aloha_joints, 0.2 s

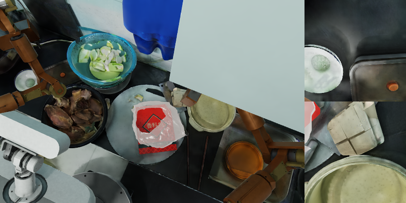R joints 12 43 43 -95 77 100 -26, 529 -267 135, 4 18 -98, 99 -13 1, 83. L joints -16 99 -118 -103 60 148 0, 433 461 153, 1 0 -100, 70 -72 1, 84. Camera 157 -257 1074, 28 12 -95, 40 -92 0
[-0.274, 1.719, -2.052, -1.793, 1.045, 2.583, -0.008, 1.00, 0.217, 0.744, 0.747, -1.661, 1.339, 1.750, -0.456, 0.99]

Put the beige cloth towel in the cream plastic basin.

[-0.274, 1.719, -2.052, -1.793, 1.045, 2.583, -0.008, 1.00, 0.214, 0.745, 0.749, -1.648, 1.343, 1.740, -0.494, 1.00]
